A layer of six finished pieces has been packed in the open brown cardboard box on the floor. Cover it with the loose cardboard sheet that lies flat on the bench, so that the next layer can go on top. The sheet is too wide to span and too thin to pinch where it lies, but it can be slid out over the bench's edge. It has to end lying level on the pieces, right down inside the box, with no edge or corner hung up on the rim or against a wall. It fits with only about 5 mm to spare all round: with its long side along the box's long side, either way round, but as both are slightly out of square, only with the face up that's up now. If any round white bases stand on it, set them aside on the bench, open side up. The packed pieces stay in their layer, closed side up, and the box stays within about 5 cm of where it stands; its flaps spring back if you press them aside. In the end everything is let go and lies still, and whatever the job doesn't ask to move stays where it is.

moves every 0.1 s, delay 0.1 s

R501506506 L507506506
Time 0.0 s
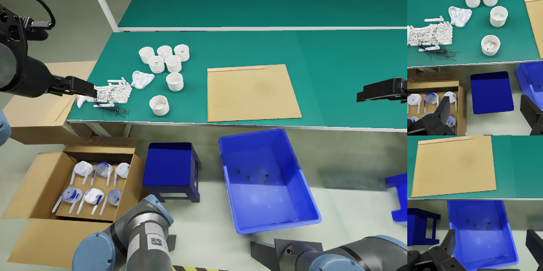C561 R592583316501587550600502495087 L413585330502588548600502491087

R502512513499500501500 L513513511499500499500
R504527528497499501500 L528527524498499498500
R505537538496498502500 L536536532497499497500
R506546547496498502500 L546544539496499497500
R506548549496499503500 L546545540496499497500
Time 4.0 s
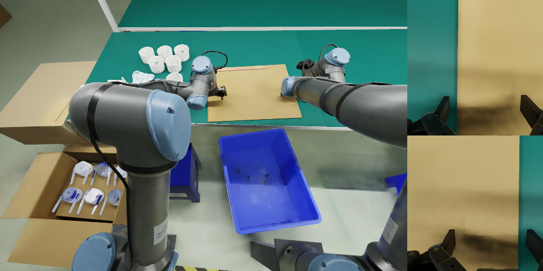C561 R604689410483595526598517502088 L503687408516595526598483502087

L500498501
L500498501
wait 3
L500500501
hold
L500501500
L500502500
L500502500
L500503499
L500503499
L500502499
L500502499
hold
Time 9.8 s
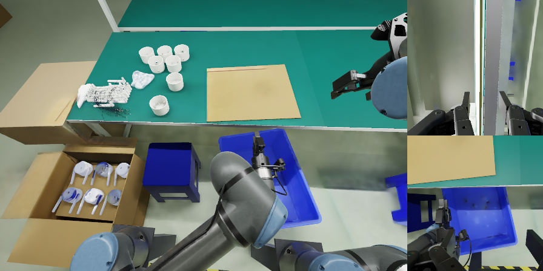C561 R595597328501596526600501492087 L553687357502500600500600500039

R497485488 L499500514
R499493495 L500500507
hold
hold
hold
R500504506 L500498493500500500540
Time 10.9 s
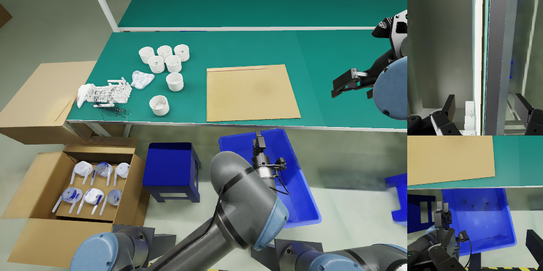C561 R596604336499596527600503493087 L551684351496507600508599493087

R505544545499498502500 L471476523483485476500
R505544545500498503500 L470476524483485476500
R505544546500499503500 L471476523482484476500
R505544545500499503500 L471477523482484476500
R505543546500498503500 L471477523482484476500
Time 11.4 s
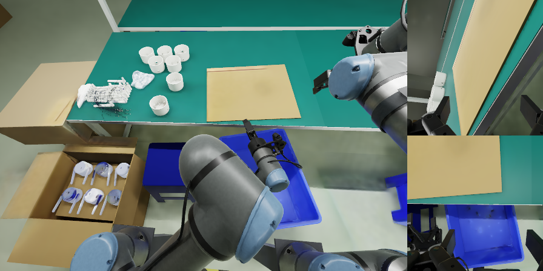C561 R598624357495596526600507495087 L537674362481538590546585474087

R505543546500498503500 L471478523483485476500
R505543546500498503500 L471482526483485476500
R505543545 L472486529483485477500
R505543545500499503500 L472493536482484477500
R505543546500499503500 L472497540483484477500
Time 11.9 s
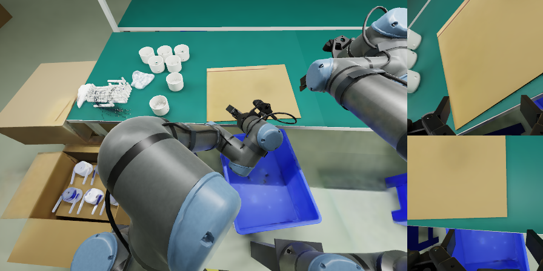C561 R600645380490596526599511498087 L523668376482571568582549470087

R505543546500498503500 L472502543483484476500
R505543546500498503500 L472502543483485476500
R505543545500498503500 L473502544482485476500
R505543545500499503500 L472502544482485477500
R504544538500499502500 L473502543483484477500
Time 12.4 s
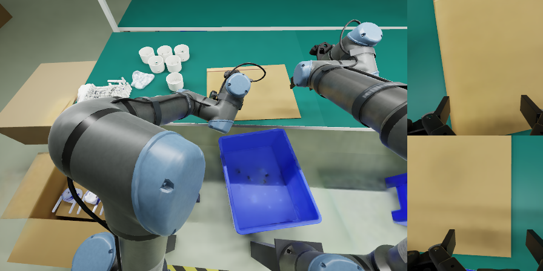C561 R602663400485595526599516501087 L511669395499590543598509484087

R504544533 L472504543483484477500
R503544522500499501500 L477519536485487480500
R502542518 L481533530488490484500
R502536510 L491541515493495492500
R501530508 L496537507497497497500
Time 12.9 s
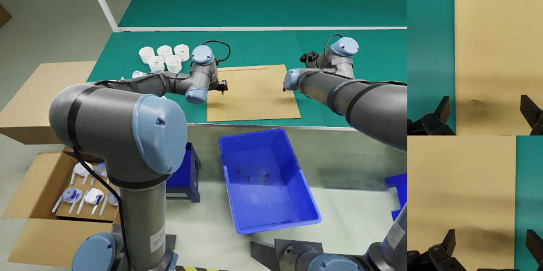C561 R603680409483595526599517501087 L502679408516595526598483501087

R501522503 L500526500
R500518501 L500520499
R500512500 L500511499
R500510499 L500510500
R500507499 L500506500
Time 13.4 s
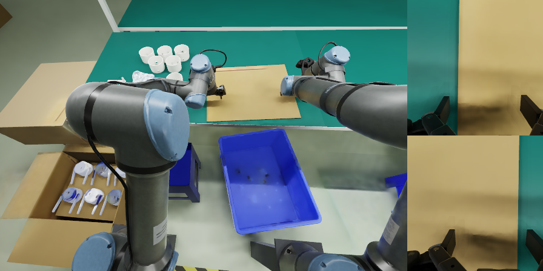C561 R603687410483595526599517502087 L502687408516595526598483502087

R500506499 L500506500
R500505499 L500504500
R500505499 L500504499
R500505499 L500504499
R500506499 L500506499
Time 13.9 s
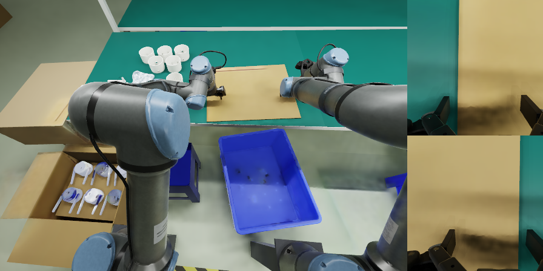C561 R603689410483595526599517502087 L502688409516595527598483502087

R500504499 L500505498
R500500500 L500500500
L500500500500500500500
L500496501
L500495501
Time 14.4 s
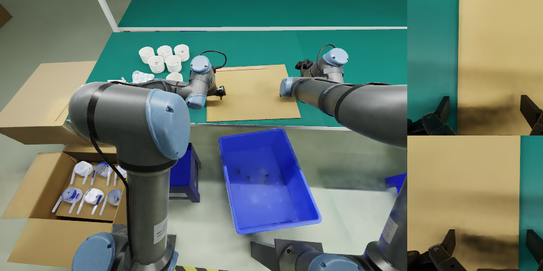C561 R603689410483595526599517501087 L502688409516595527598483502087

L500496500
L500497501
L500498500
L500498500
hold
hold
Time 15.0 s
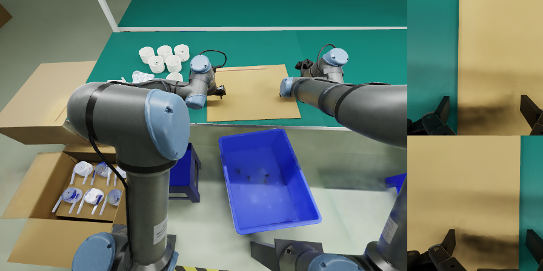C561 R603689410483595526599517501087 L502687409516595527598483502087

hold
R500501500
L500501500
R500502500
R500502500 L500502500
R500502500 L500502500
R500503500 L500503500
R500503500 L500503500
R500503499 L500503500
R500503498
R500503498
R500503498
R500503498
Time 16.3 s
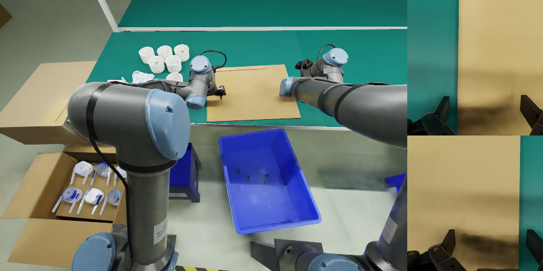C561 R603689411483595526599517502088 L502687409516595527598483502087

R500503498
R500503498
R500503498
R500503498
R500503498 L500501500
R500503498
R500503498 L500502500
R500503498
R500503498
R500503498
R500503498
R500503498
R500503498
R500503498
R500503498
R500503498
R500501498
R500499498 L500499499
R495499498 L505499500
R490500498 L511499500
R487500499 L513500500
R488500499 L511500500
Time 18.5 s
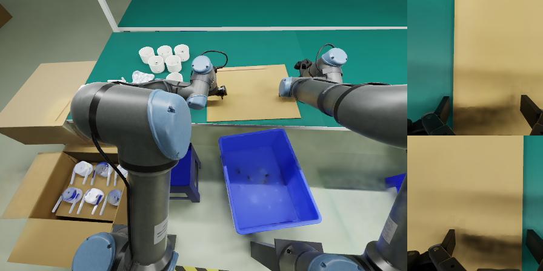C561 R601689410483595526599517501088 L505688409516595527598483502087

R491499499 L507500500
R493499499 L506500499
R495497498 L504497498
R495494496 L504494496
R495493486 L504493487
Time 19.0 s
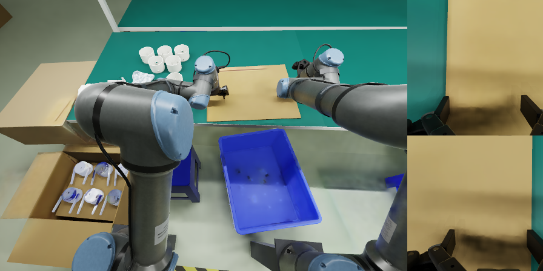C561 R600689410484595526599517501088 L506688409516595527599483502088

R495492478501501500500 L503492479
R495494467 L503494470501502499500
R494495463 L503494466
R494497462501501501500 L503496465500503499500
R495498465 L503497468
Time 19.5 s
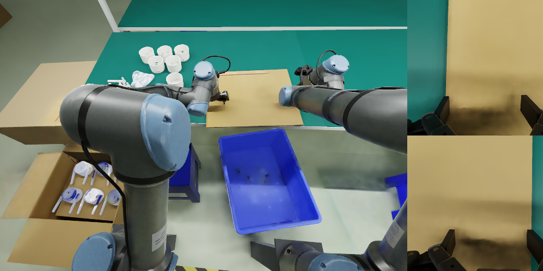C561 R599688396484595526599516500088 L505687397516595527599483501088

R495501476 L504500478
R496502485 L504501486
R500501495 L500500495
R505498498 L495497497
R509481500 L494484493504504504500
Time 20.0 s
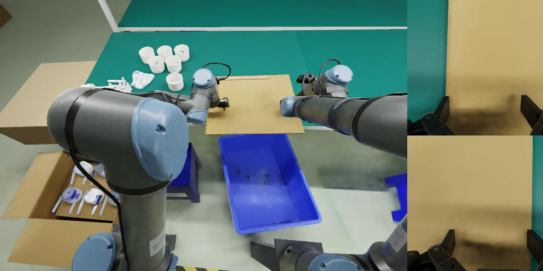C561 R600688389484595527599517499087 L504687390517595526598483499087

R512466501 L494473488508506509500
R509444499 L504467474516513520500
R507433498 L512470466521517526500
R503427487500501499500 L524481460524520531460
R501429478500501498500 L529490462524520530460
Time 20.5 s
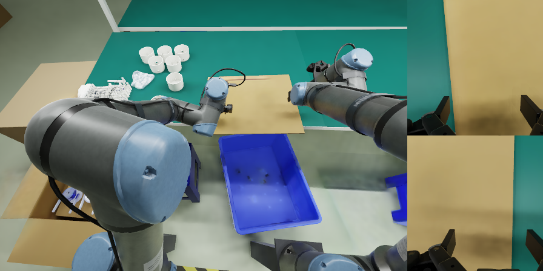C561 R603667387484595527599517499087 L507677379496588546597515479087

R497435465500502497500 L534498462524520530460
R494440458500501496500 L534500462524520531468
R492444452500502496500 L535500462524519531482
R492445451500501496500 L535500462524519531493
R491446450501502496500 L535501462524520530500
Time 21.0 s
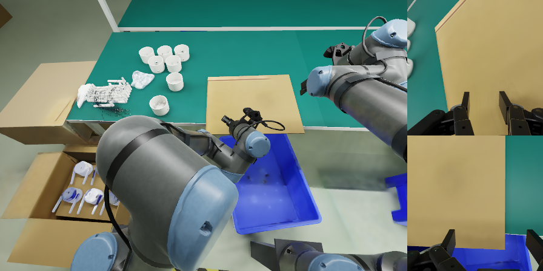C561 R601640369490596526599512496087 L523676363480558579568566469039

R492446450501501496500 L536500462524520530500
R492447450500502496500 L538504466523519530500
R492447450500501496500 L540507470523518530500
R491447450500502496500 L546521483522518529500
R492446449500501496500 L551530492521518528500
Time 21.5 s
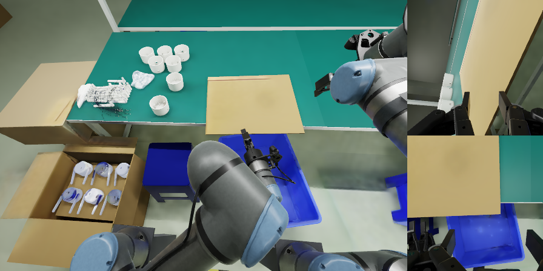C561 R598616346496596527600505494087 L540679349490516598521597486039

R492447450500502496500 L542530514515513520500
R492447451500501496500 L529521529510509514500
R493458461501501497500 L512510534504503505500
R496468471 L505505527502501503500
R498484486 L500500513
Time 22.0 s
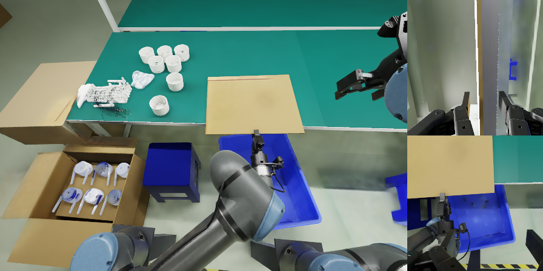C561 R595597327502596526600500492087 L552688358501500600500600500039

R499492494 L500499506
hold
hold
hold
L501497500500500499461
L501494500500500499461
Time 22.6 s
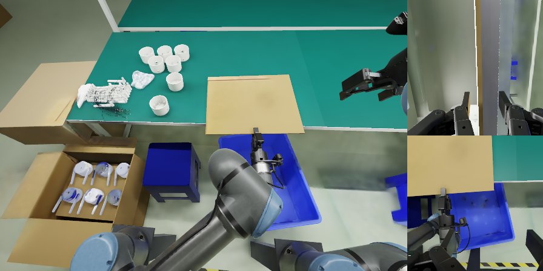C561 R595595326502596526600500492087 L552688360501500600499600500039

L501493500500500499461
L500494500500500500476
L500496500500500500491
L500497500501500500493
L500490499502500500493
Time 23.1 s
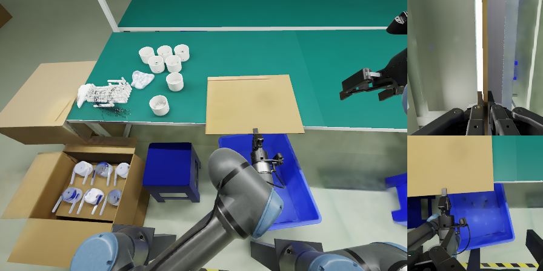C561 R595594326502596527600500492087 L552686360501501600500600499006

L499483498503500500493
L491464497503500500493
L484448497504500499493
L468436501502500499493
L457437504499500500493
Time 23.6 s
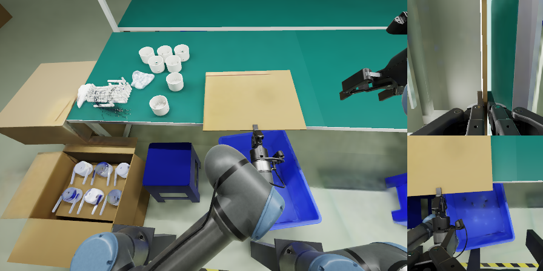C561 R595594326502596527600500492087 L547670359501496600500600504006

L458449506
L468461504
L485481503
L493490501
hold
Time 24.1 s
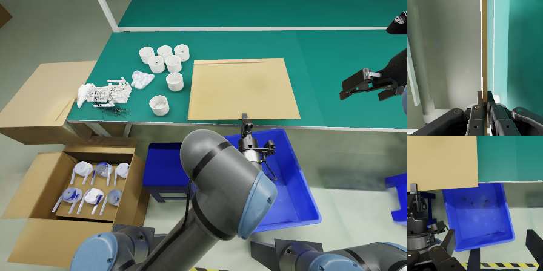C561 R595594326502596527600500492087 L535655361501498600499600502006

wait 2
L485497502499500499493
L470495504
L442491507497500500493
L428489509497500500493
L415487511496500500493
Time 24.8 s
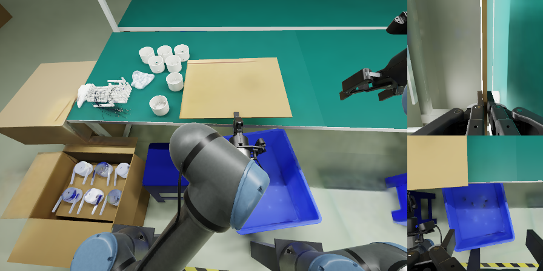C561 R595594326502596527600500492087 L518653363501501600499600499006

L416488511497500500493
L415488511497500500493
L416488511497500500493
L416487511496500499493
L416487511496500500493
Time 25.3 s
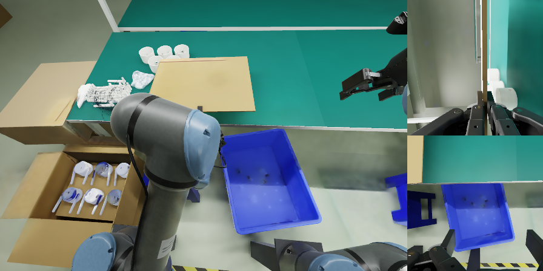C561 R595594326502596527600500492087 L480648368501507600500600493006

L415487509496500500493
L415488508497500500493
L415488504497500500493
L415488503497500500493
L415487498496500501493
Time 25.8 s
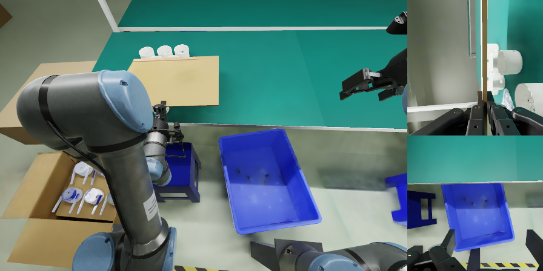C561 R595594326502596527600500492087 L442643370501512599500599488006

L415488496496500500493
L416488491496500500493
L416489488497500500493
L417488483496500501493
L417489479496500501493
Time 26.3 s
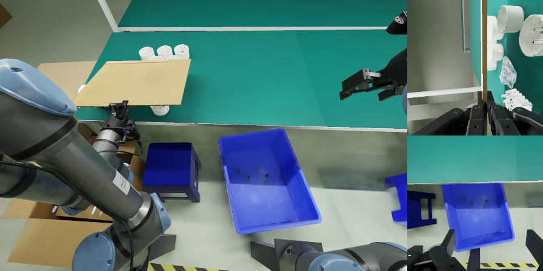C561 R595594326502596527600500492087 L403638367501518598500598482006

L419488474496500500493
L420489470497500500493
L426489465497500500493
L432491464497501501493
L457493475
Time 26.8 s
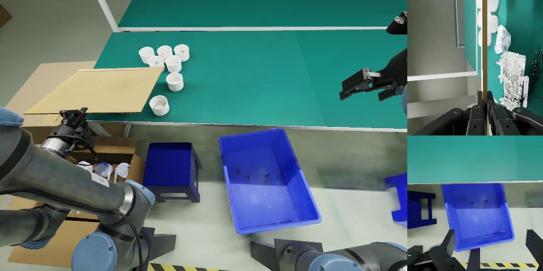C561 R595594326502596527600500492087 L369633353502524597500597476006

L463494477498500501493
L464495476498500500493
L469495479
L471496479499501501493
L482499487
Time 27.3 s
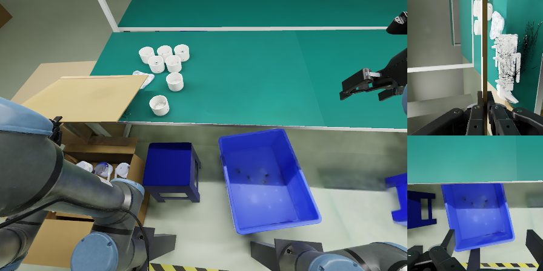C561 R595594326502596527600500492087 L353631342502527596500596473006

L469496477498500501493
L465498472
L467496472
L465498469498500500493
L458501458
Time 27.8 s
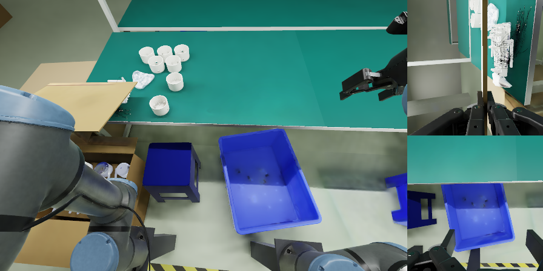C561 R595595326502596527600500492087 L341631333502529596500596471006

L443501440497500499493
L448508432498500499493
L453510429497501498493
L464518425
L471521423499500497493
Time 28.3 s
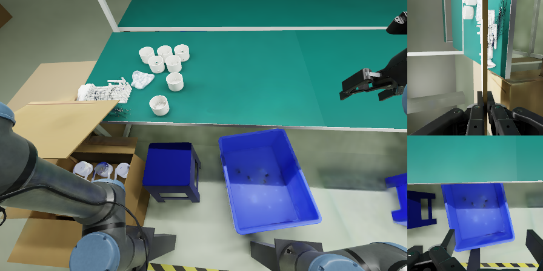C561 R595595326502596527600500492087 L319633303504533594502594467006

L480534425
L481541429499500497493
L486557443
L488564453499500498493
L493575472
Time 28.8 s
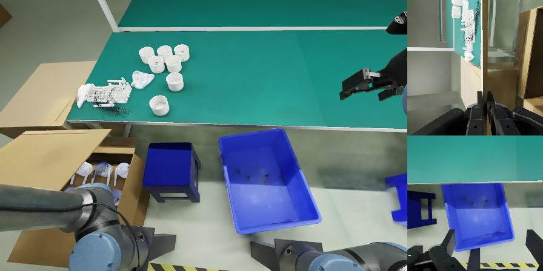C561 R595595326502596527600500492087 L311654274505534594505594466006

L496578482
L500581495
L501580498
L501577502
L501574502
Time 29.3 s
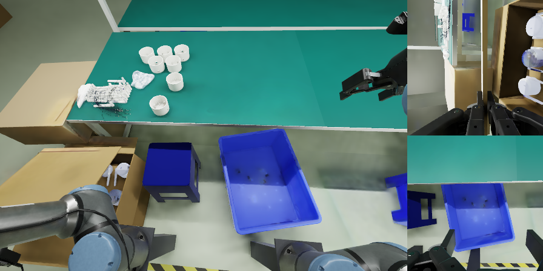C561 R595595326502596527600500492087 L310689269505534594505594465006

L501557502
L501542501
L500519500
L500509501
hold
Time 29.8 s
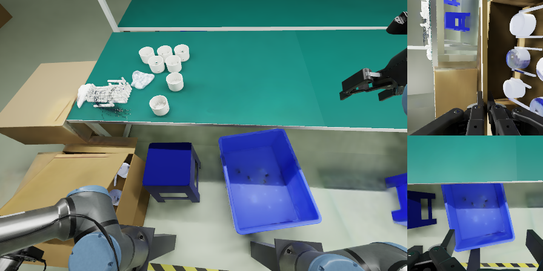C561 R595595326502596527600500492087 L310706270505534594505594466006

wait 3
L501504500
L501507500
L501513500
L501516500
L500520501
L498521501
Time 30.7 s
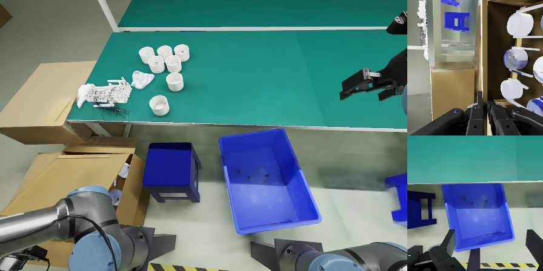C561 R595595326502596527600500492087 L310712270505534594506594466006

L496522502
L495522502
L497523504
L499525504501500501493
L501528506501501503493
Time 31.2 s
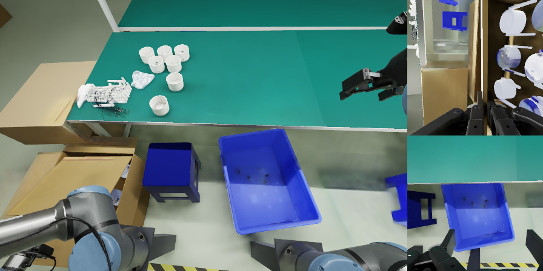C561 R595595326502596527600500492087 L309722271505534594505594466006

L502530507501502505493
L502531508500502505493
L503531508500502504493
L502528507
L502526506
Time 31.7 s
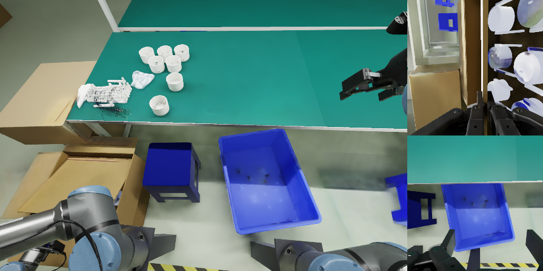C561 R595595326502596527600500492087 L310735274505534594499594466006

L501519504
L501515503
L500507502
L500504502
L500500501
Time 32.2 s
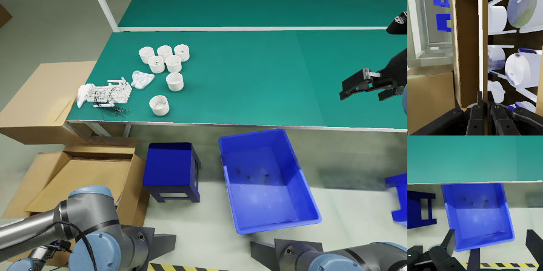C561 R595595326502596527600500492087 L310741275505534594498594466006

hold
L500500500497500501514
L500501499494500501509
L500504497487500501517
L499506495483500501509
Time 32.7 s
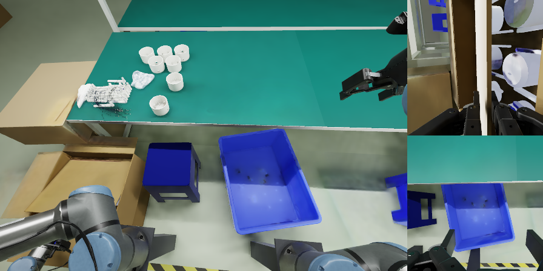C561 R595595326502596527600500492087 L310742275505540592498592460017

L499511493478500502507
L499514491476500502500
L500517491476500501500
L500516491478500501500
L500512494484500501500
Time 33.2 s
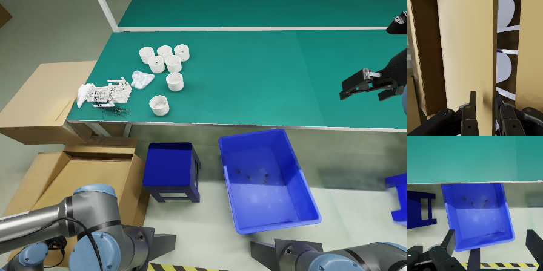C561 R595595326502596527600500492087 L310749271504569572496572431023

L500508495488500501500
L499499494494500500500
L499493490497500500500
L499482483
L499476479
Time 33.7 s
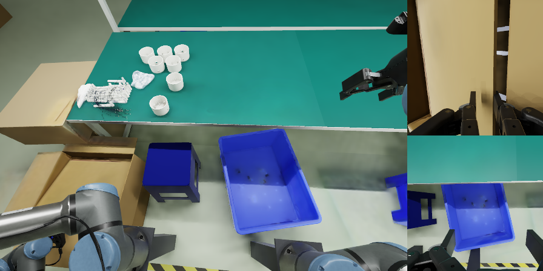C561 R595595326502596527600500492087 L310748269503576565496565424023

L498464471499500501526
L498455468500500500526
L497448465500500500526
L498448466500500500513
L499459473
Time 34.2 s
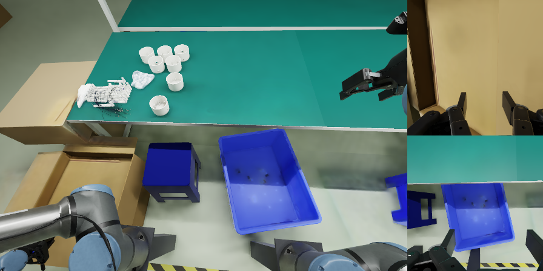C561 R595595326502596527600500492087 L309727254503576565496565424050

L499469480
L500486490
L499493495
hold
hold
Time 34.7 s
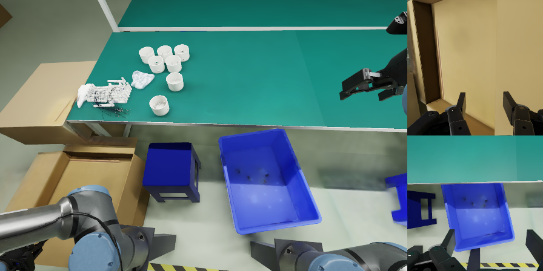C561 R595595326502596527600500492087 L309721250503576565496565424050

hold
hold
hold
hold
hold
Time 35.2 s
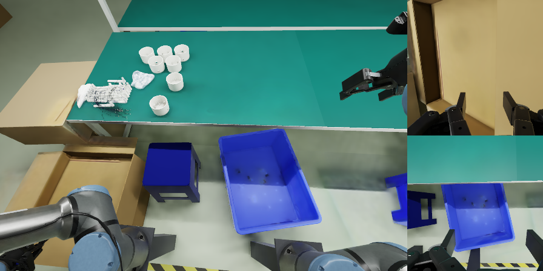C561 R595595326502596527600500492087 L309721250503576564496565424050

hold
hold
hold
hold
hold
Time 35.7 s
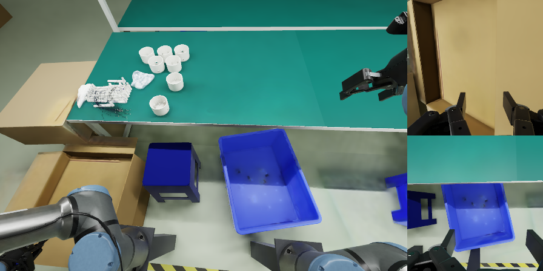C561 R595595326502596527600500492087 L309721250503576564496565424050

done
